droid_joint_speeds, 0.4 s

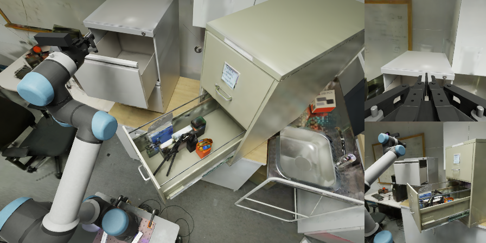R joints -185 -105 70 -141 -74 -4, 473 163 795, 98 19 -7, 19 -98 5, 1. Camera 20 -354 1150, 53 20 -82, 35 -94 0

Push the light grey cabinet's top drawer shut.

[0.04, -0.16, 0.70, -0.27, -0.17, 0.04, 1.00]
